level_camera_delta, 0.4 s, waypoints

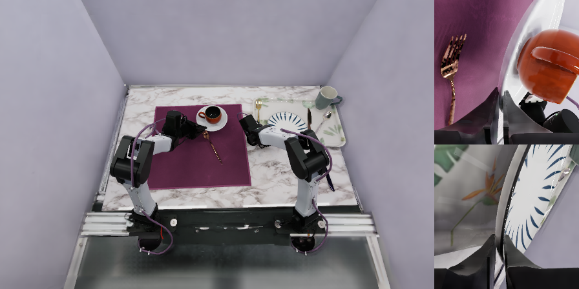R 281 898 551, 56 62 55, 42 -79 46, 8. L -69 864 586, 54 50 68, 30 -87 39, 5. Camera 947, 0 87 49, 100 0 0

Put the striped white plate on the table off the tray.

R502485326511528494492 L500500500500500500495
